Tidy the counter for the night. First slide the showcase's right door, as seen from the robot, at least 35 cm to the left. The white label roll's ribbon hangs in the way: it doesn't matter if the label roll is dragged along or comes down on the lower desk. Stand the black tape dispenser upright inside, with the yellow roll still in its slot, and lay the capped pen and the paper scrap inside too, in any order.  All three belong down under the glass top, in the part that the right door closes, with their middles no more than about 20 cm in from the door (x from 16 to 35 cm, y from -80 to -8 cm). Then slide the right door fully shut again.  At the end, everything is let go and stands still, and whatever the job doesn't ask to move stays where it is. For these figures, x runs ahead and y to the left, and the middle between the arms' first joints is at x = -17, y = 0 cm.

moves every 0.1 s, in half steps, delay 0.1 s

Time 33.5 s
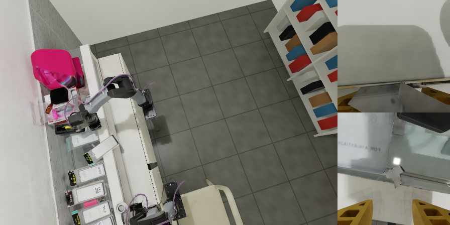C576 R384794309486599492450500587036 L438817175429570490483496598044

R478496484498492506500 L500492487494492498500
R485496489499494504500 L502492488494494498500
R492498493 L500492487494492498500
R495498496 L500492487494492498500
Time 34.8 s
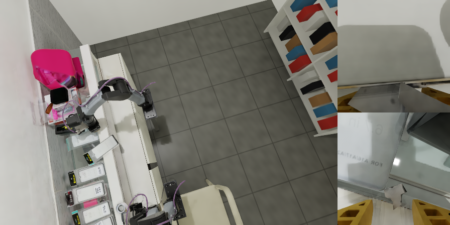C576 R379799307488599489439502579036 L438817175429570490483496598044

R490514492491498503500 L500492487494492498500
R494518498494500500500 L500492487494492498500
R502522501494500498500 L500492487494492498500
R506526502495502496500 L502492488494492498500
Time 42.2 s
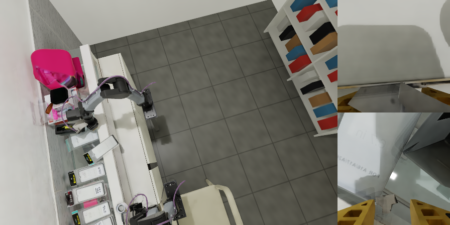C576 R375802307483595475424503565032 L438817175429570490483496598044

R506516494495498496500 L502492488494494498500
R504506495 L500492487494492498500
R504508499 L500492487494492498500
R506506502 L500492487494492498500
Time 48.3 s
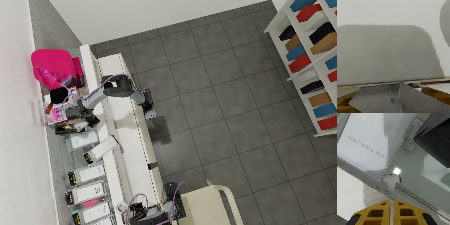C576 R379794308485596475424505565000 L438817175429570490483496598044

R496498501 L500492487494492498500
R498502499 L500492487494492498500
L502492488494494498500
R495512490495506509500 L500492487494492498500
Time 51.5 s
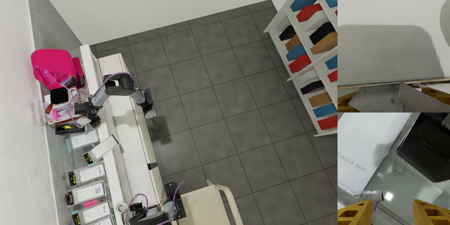C576 R374800309466585461423498563038 L438817175429570490483496598044

R492484487492496504500 L500492487494492498500
R495492490495498503500 L500492487494492498500
R497496495 L500492487494494498500
R499498497 L500492487494492498500
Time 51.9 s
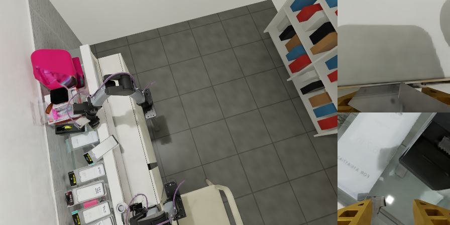C576 R373799308466584458422499562038 L438817175429570490483496598044

R496498499 L500492487494492498500
R496498499 L500492487494492498500
L500492487494494498500
L500492487494492498500
L502492488494492498500
L502492488494492498500
R509502492506506496495 L500492487494494498500
R520508485511512491495 L500492487494494498500
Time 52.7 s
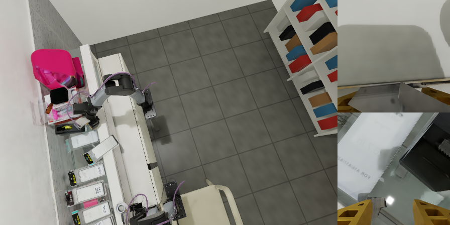C576 R373799307466584457422499562036 L438817175429570490483496598044

R526510485517518487494 L500492487494492498500
R532510485520522483494 L500492487494492498500
R525520500518522485494 L500492487494492498500
R515526511514518490494 L500492487494494498500
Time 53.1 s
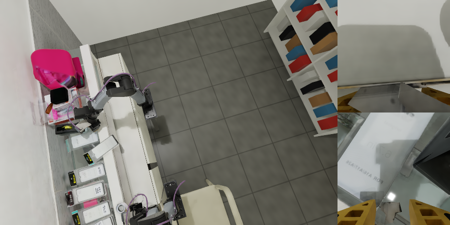C576 R376799302467587463425499566028 L438817175429570490483496598044

R509530518511514491494 L500492487494492498500
R510534516509510492494 L500492487494492498500
R510536514509506492494 L500492487494492498500
R513538513509506492494 L502492488494492498500
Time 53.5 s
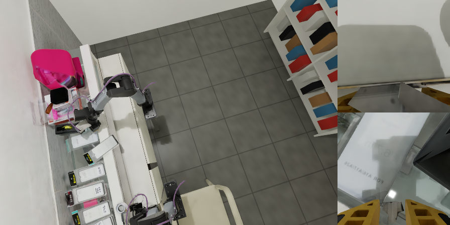C576 R376799303466587465427499568019 L438817175429570490483496598044

R506538519506504496494 L500492487494492498500
R501538523503502497494 L500492487494492498500
R495540528500500500495 L500492487494492498500
R492540531496498501495 L502492488494492498500
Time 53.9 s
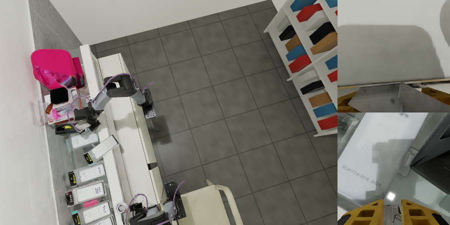C576 R374799304463586464428498569012 L438817175429570490483496598044

R493542527495496503495 L502492488494494498500
R495540522493492502495 L502492488494492498500
R503538511496492499495 L500492487494494498500
R508536507499492496500 L500492487494494498500
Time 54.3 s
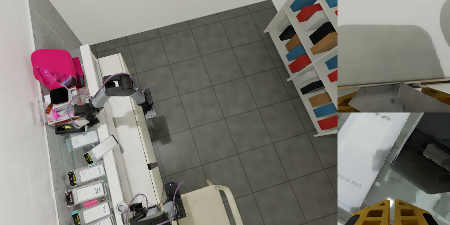C576 R370799308459582460428497569000 L438817175429570490483496598044

R516524503502494492500 L500492487494492498500
R518514504502496492500 L500492487494492498500
R522506503503492490520 L500492487494492498500
R527498500503486490520 L500492487494492498500
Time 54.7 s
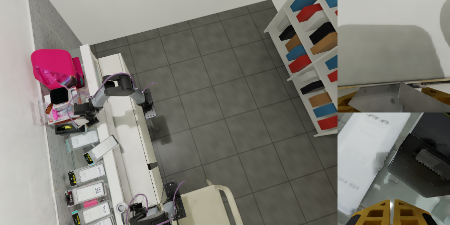C576 R370799307459582459427497568005 L438817175429570490483496598044

R525496502502484492533 L502492488494494498500
R516492501502486494519 L500492487494492498500
R511496504503490497510 L502492488494492498500
R511502504504494495500 L500492487494492498500
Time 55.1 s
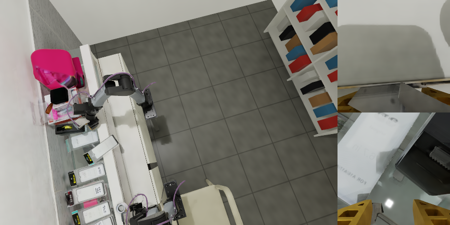C576 R371798307463582457423498564038 L438817175429570490483496598044

R511504506502496494500 L500492487494492498500
R511504506502496494500 L500492487494492498500
R507502504 L500492487494492498500
R506500502 L500492487494492498500
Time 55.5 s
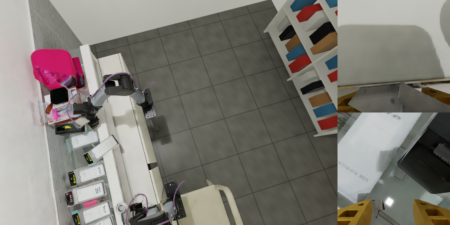C576 R372799307465583457422499562038 L438817175429570490483496598044

L502492488494494498500
L500492487494494498500
L500492487494494498500
L500492487494492498500
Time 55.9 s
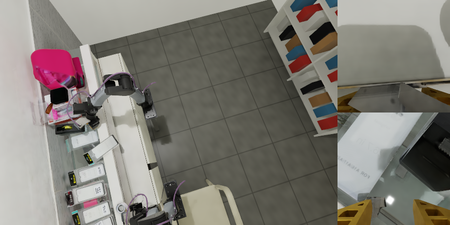C576 R373799307466584457421500562038 L438817175429570490483496598044

L500492487494492498500
R493508496498512506500 L500492487494492498500
R489520490495524509500 L500492487494492498500
R487528489496536513500 L502492488494492498500
R490536492496544513500 L500492487494494498500
R487528494498536512500 L500492487494494498500
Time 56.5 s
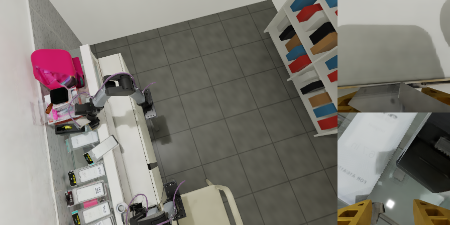C576 R373801306459582459428499569038 L438817175429570490483496598044

R483520501499526510500 L500492487494492498500
R482514505499518508500 L500492487494492498500
R492520506501514503500 L502492488494492498500
R503524499502512501500 L500492487494492498500
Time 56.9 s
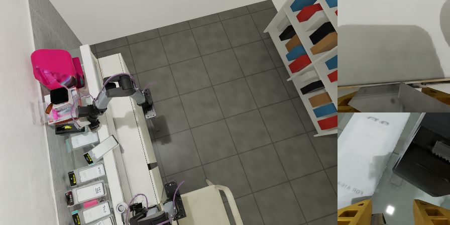C576 R370800306452579461433497574038 L438817175429570490483496598044

R509528492503510499500 L500492487494494498500
R511528485505508497500 L500492487494492498500
R514528483505508497500 L500492487494492498500
R511528491505508497500 L500492487494492498500
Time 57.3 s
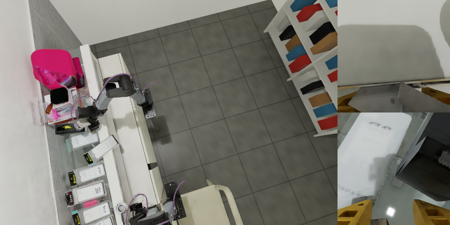C576 R371800303452578460433497574038 L438817175429570490483496598044

R506528500505510497500 L502492488494494498500
R508518507513510485500 L500492487494492498500
R511508510522510471500 L502492488494492498500
R522506511529508461500 L502492488494492498500
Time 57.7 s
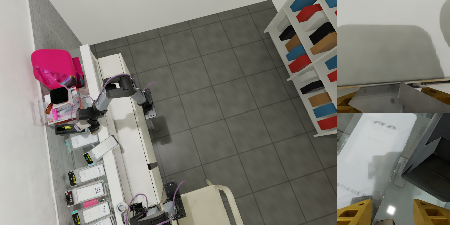C576 R371800302455581463434497575038 L438817175429570490483496598044

R531512514533508458500 L500492487494494498500
R548536522531508457500 L500492487494492498500
R555556526535508450500 L500492487494492498500
R551564525541508446500 L500492487494494498500
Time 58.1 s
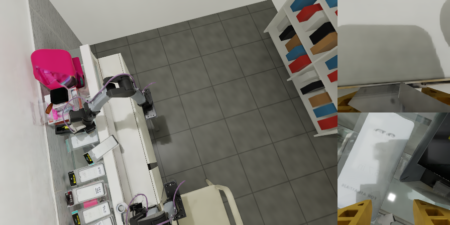C576 R371795302465589471434499575038 L438817175429570490483496598044

R538562519533506458500 L500492487494494498500
R536560518524506470500 L500492487494492498500
R537558521519506479500 L502492488494492498500
R528554518516506484500 L502492488494492498500
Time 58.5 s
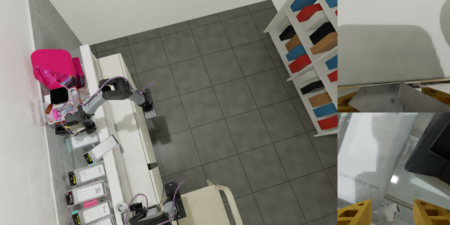C576 R373797303477595479434501575038 L438817175429570490483496598044

R523556514515506486500 L500492487494492498500
R523554514514506488500 L500492487494492498500
R521552513514506488500 L500492487494492498500
R521548513514506490500 L502492488494492498500
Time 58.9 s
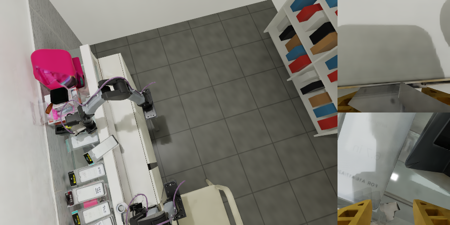C576 R373798303478595480434501575038 L438817175429570490483496598044

R522546511512506489500 L500492487494492498500
R522546511512506489500 L500492487494492498500
R522546511512506489500 L500492487494492498500
R520542511512504489500 L500492487494492498500
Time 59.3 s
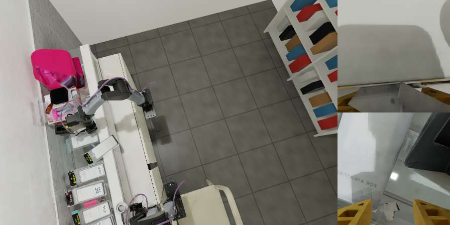C576 R374801303479596482435500576038 L438817175429570490483496598044

R514528509509504492500 L500492487494492498500
R504512506 L500492487494494498500
R503508505 L500492487494492498500
R503508505 L500492487494492498500
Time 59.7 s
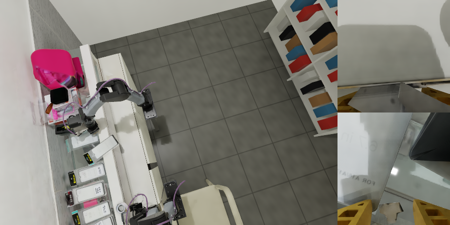C576 R376803304481597484436500577038 L438817175429570490483496598044

R503508505 L500492487494494498500
R503508503 L502492488494494498500
R503506503 L500492487494494498500
R502508501503500499505 L500492487494492498500
R501508498501500498505 L500492487494492498500
R502508492501498498510 L502492488494492498500
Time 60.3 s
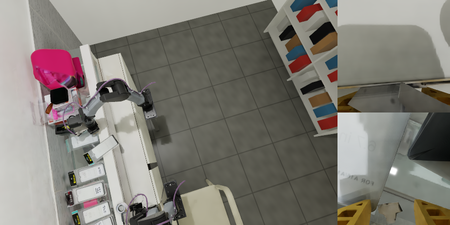C576 R375803304480597486437499577042 L438817175429570490483496598044

R502508486499498497507 L502492488494494498500
R505508485 L500492487494492498500
R507508485 L500492487494492498500
R506496489 L500492487494494498500
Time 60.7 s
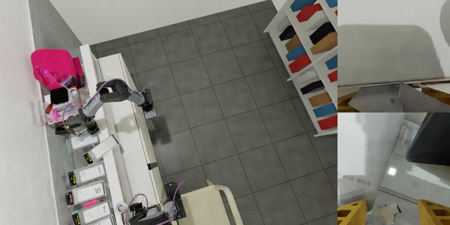C576 R375803304480597486437498577049 L438817175429570490483496598044

R505484491 L502492488494492498500
R506482496497498495495 L500492487494494498500
R503482499497498497495 L500492487494492498500
R501484504497498497494 L500492487494492498500
R499486510496498499494 L500492487494492498500
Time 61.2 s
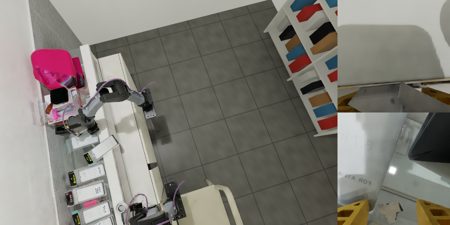C576 R375803304481597487437498577043 L438817175429570490483496598044

R499490508496498499494 L500492487494494498500
R500496506 L502492488494494498500
R500498506 L502492488494494498500
R501504504 L500492487494492498500
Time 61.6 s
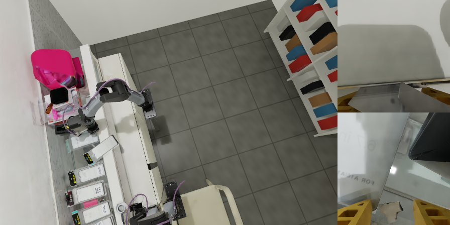C576 R376803304481597487437498577038 L438817175429570490483496598044

R501510504 L500492487494492498500
R502510507 L502492488494492498500
R502510507 L500492487494492498500
R502510507 L500492487494492498500
R503510505 L500492487494492498500
R502510507 L500492487494494498500
R502510507 L500492487494494498500
R502510507 L500492487494492498500
R502510507 L500492487494492498500
R503510505 L500492487494492498500
R501492504496498501500 L500492487494492498500
R500476506492500504500 L500492487494492498500
R489472507485510514495 L500492487494492498500
R477470507479520525495 L500492487494492498500
R466474508474530534494 L500492487494492498500
R456478507473536537494 L500492487494492498500
R456478505479530533494 L500492487494492498500
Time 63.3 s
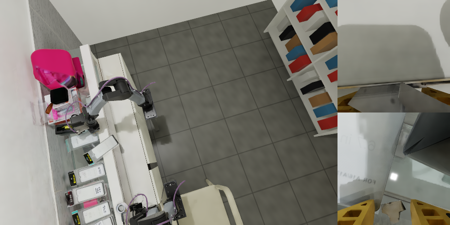C576 R375803305470594482445499583030 L438817175429570490483496598044

R460484506486522525494 L500492487494494498500
R468490507491514516494 L502492488494492498500
R478496510494508511495 L500492487494494498500
R482504509496506507500 L500492487494492498500
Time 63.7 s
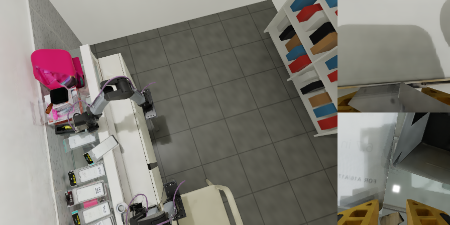C576 R373803304462590480451499587022 L438817175429570490483496598044

R484508510498504506500 L500492487494492498500
R488510511498504506500 L500492487494494498500
R492510512 L500492487494494498500
R498510514 L500492487494492498500
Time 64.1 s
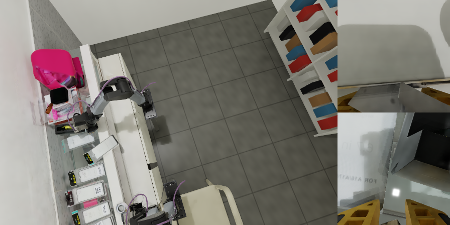C576 R371803304459588479452498587022 L438817175429570490483496598044

R499510515 L500492487494492498500
R500510513 L500492487494492498500
R501512515 L500492487494492498500
R502510513 L500492487494494498500
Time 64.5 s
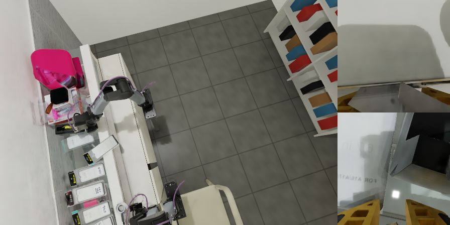C576 R370803304458588479452498588022 L438817175429570490483496598044

R504512514 L500492487494492498500
R505510512 L500492487494494498500
R507512511502502494500 L500492487494494498500
R507512511502502494500 L500492487494492498500
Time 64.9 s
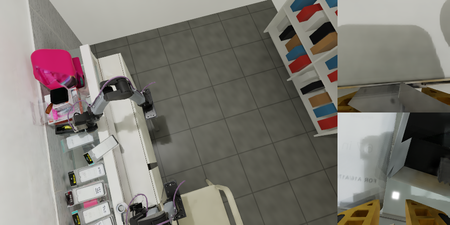C576 R370803304457588478452498588022 L438817175429570490483496598044

R516512503506494489516 L500492487494492498500
R522512497509488486516 L500492487494492498500
R524512491509486486509 L500492487494494498500
R531512489513478481512 L502492488494494498500
